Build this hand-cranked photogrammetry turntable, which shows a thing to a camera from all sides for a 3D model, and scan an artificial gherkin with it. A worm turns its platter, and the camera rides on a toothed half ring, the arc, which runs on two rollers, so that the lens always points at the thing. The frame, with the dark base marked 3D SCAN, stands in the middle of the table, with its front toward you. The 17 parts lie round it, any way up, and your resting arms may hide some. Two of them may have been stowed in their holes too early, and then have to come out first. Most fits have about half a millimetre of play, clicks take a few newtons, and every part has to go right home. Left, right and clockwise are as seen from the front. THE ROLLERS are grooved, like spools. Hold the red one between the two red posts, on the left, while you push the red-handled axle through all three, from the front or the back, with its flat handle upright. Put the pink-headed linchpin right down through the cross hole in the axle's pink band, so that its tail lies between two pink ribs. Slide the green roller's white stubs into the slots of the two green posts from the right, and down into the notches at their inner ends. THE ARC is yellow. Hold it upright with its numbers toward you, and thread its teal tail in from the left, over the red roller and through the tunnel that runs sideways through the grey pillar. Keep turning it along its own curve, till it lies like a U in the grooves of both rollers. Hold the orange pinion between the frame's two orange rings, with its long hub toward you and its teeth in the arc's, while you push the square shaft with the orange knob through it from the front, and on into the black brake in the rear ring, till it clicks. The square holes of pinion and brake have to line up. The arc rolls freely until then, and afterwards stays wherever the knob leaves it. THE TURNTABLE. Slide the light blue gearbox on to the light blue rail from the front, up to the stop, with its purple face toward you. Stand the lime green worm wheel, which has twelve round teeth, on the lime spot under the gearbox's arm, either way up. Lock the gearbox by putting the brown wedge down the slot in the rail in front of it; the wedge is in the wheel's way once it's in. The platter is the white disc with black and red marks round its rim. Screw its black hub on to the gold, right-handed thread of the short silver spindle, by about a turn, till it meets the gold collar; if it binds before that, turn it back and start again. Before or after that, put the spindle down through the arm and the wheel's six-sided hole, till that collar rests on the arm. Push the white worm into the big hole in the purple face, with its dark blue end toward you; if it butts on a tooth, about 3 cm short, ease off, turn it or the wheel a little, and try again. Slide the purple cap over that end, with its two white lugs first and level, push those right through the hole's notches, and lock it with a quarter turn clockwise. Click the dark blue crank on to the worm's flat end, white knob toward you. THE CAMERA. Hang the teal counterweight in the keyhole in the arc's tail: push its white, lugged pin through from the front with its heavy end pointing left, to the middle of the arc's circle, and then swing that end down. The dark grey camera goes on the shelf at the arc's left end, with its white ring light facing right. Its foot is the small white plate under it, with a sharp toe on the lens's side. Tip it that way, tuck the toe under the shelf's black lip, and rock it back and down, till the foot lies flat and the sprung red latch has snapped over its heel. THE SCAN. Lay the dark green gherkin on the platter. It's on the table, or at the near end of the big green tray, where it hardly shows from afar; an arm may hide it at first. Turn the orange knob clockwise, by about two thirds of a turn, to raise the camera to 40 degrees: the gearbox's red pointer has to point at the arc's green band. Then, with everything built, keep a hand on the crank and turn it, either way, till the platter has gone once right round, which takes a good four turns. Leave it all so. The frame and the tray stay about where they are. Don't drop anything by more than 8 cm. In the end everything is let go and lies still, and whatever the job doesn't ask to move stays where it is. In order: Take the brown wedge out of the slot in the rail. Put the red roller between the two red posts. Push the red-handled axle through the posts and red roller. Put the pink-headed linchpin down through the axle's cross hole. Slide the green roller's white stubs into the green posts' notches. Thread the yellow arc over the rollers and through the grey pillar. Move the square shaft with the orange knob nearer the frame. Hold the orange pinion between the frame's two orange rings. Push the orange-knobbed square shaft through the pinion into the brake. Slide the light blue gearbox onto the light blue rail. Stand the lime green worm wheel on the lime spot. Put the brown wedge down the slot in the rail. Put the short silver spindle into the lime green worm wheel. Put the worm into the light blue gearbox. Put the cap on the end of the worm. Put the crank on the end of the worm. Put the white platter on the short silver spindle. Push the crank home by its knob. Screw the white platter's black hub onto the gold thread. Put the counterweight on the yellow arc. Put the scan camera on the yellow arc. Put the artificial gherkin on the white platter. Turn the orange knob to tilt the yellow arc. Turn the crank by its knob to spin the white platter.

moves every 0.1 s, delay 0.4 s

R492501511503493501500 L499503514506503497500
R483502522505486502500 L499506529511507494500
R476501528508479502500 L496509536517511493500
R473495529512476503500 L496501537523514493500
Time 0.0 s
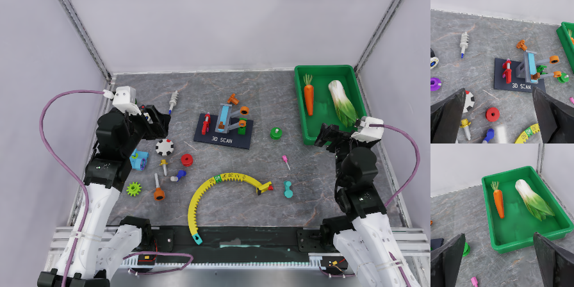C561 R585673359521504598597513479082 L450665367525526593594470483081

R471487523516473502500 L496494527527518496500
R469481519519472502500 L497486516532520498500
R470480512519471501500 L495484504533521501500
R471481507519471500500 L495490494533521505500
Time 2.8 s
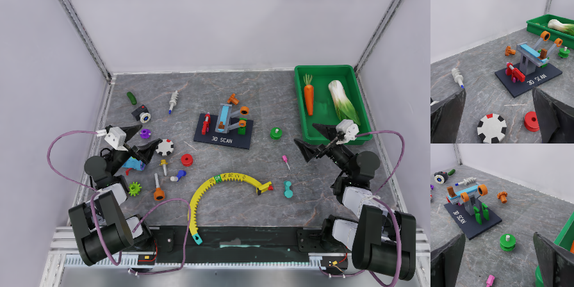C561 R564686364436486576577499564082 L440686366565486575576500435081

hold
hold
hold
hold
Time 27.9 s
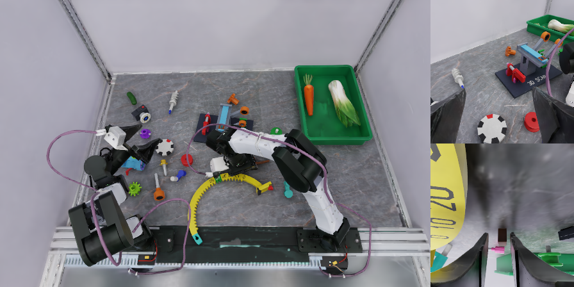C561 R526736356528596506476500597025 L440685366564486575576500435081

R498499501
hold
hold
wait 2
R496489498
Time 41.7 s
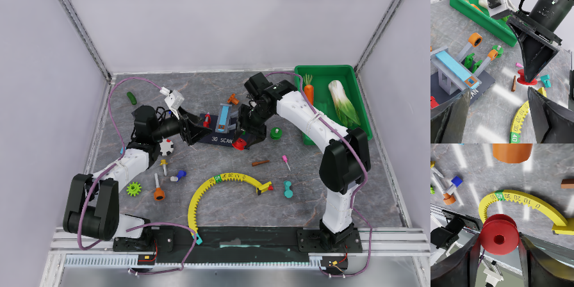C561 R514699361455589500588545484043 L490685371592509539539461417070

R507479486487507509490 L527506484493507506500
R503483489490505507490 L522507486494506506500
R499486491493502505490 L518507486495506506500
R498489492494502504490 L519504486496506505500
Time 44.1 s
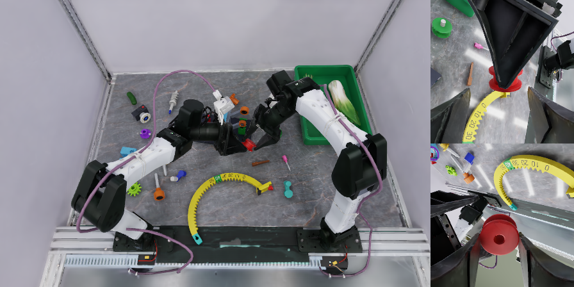C561 R520691356443581490578550462043 L515690356595530514528449419070

hold
hold
hold
hold
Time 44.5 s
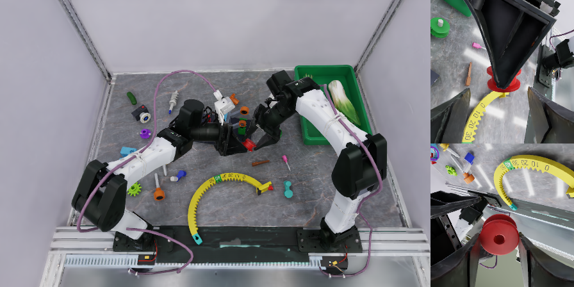C561 R520691356443581490578550462043 L515689355595529512526448418070

hold
L501501498501500500500
L503502497502500500500
L507503497
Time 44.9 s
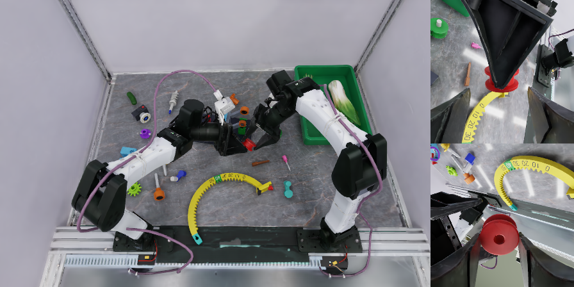C561 R519691356443581490578551463043 L515689355595529511526448418070

L510504498
L511505502
L511506505
L510506508502497500500
L510503508502497500500
L511500509502497499500
L511500508502496499500
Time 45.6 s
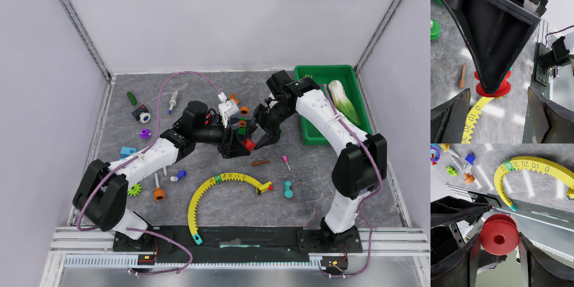C561 R520691356443581490578550463043 L518690352595529509523449417070

L509500508502496499500
L505500507501496499500
L503499507501496499500
L502498507500496499500
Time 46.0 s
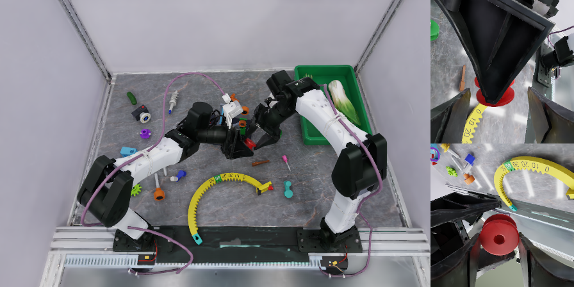C561 R520691356443581490578550463043 L521691353595529508523449417070

L502499507500496499500
L502499506500496499500
L502499506500497499500
L501499504
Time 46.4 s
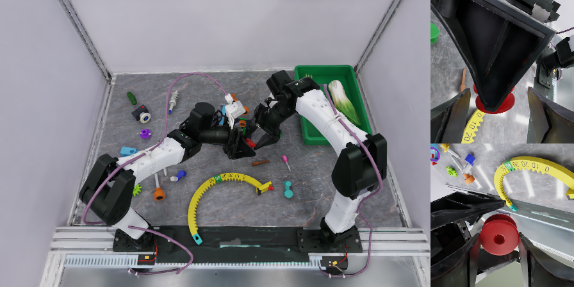C561 R520691356443581490578550463043 L522692353595529509523450416070

hold
hold
hold
hold
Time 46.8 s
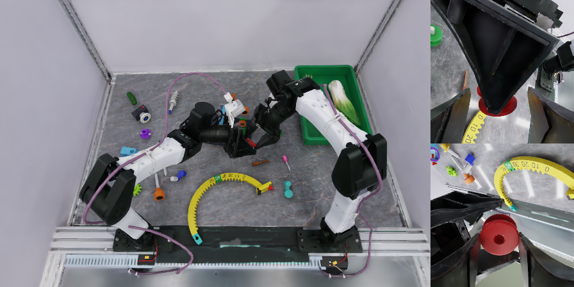C561 R520691356443581490578550463043 L522691354595528511525450417070

L500500499500500501460
L500500499500500501460
L500500499500500501471
L500500498500501500486
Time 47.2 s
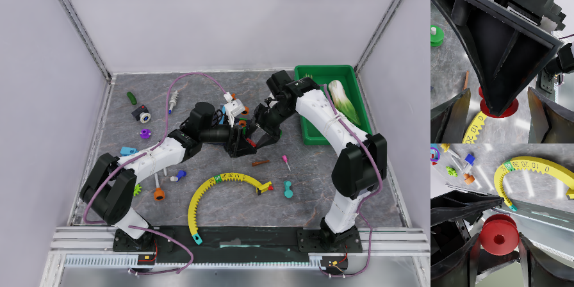C561 R520691356443581490578550463043 L522691355595528512525450417070

L500500498500501500486
L500500498500501500486
hold
hold
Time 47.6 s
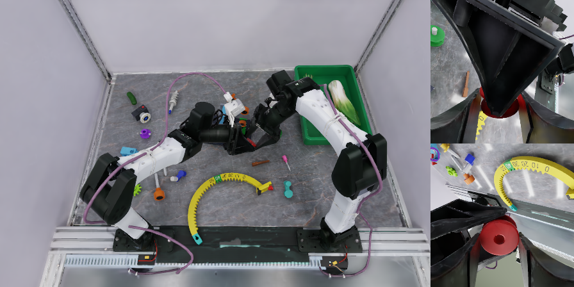C561 R520691356443581490578550463043 L522691355595528512526450417043

hold
hold
R501500500500500500514
R501500500500500500514
R500500500500500500512
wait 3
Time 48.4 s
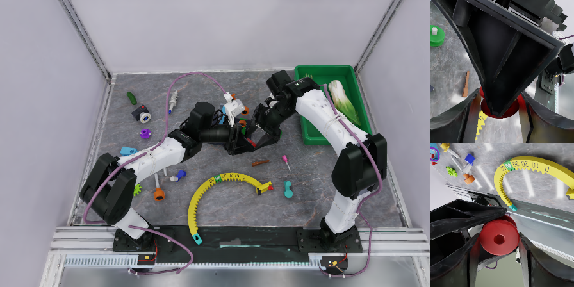C561 R520691356443581490578550463055 L522691355595528512526450417043

hold
hold
hold
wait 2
R505494501
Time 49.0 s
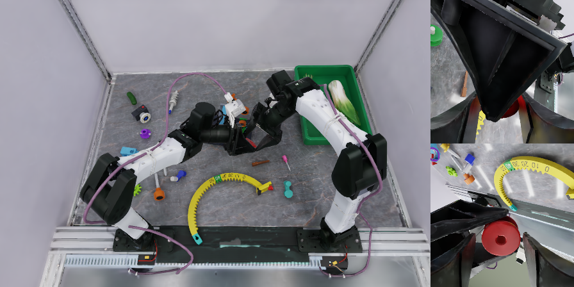C561 R520691356443581490578550463056 L523691354595528511525450417043

R509488501
R513482502
R516477503
R517475502
R517477500
R513484498
R508490497
R504495496498498500500
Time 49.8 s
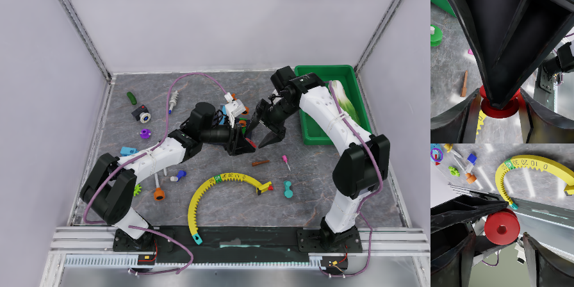C561 R523686358443582492577551462056 L523691354595528511525450417043

R502496497
R502495498
R502495499
R501495500
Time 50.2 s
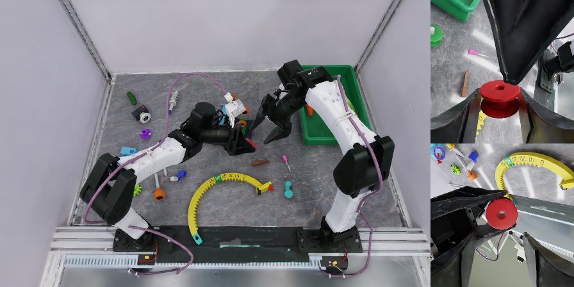C561 R526683358443582491578550461056 L523691354595528511525450417043

R501497500
hold
hold
hold
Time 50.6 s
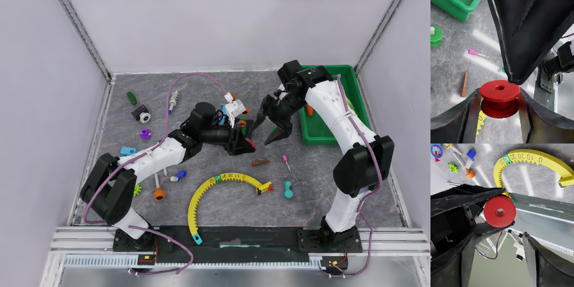C561 R526683357444582491578550462056 L523691354595528511525450417043

hold
hold
R495497508505499501474 L488498510502496498490
R491493516510499502474 L477497520504493496490
